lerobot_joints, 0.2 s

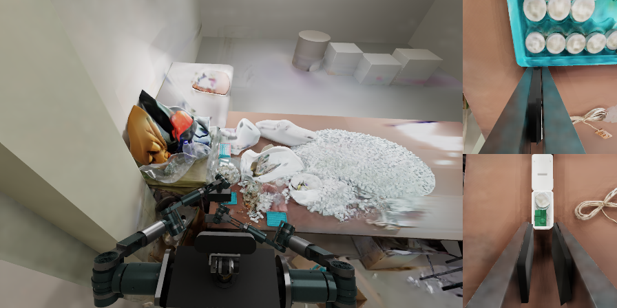R joints -56 108 28 -68 -2 87 62, 431 61 17, 46 1 -89, 3 -100 0, 14. L joints -136 -109 148 -44 -34 90 -54, 513 61 18, -12 -1 -99, 3 -100 0, 0. Camera -123 -5 1278, 66 0 -75, 3 -100 3
{"right_j1.pos": -55.7, "right_j2.pos": 107.5, "right_j3.pos": 27.9, "right_j4.pos": -68.4, "right_j5.pos": -1.5, "right_j6.pos": 87.0, "right_j7.pos": 62.2, "right_grip.pos": 17, "left_j1.pos": -135.5, "left_j2.pos": -109.4, "left_j3.pos": 147.7, "left_j4.pos": -43.7, "left_j5.pos": -34.4, "left_j6.pos": 89.6, "left_j7.pos": -53.8, "left_grip.pos": 0}

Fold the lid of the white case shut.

{"right_j1.pos": -55.6, "right_j2.pos": 107.5, "right_j3.pos": 27.8, "right_j4.pos": -68.4, "right_j5.pos": -1.4, "right_j6.pos": 87.0, "right_j7.pos": 62.3, "right_grip.pos": 13, "left_j1.pos": -134.3, "left_j2.pos": -108.6, "left_j3.pos": 148.2, "left_j4.pos": -46.0, "left_j5.pos": -34.3, "left_j6.pos": 90.7, "left_j7.pos": -54.8, "left_grip.pos": 0}
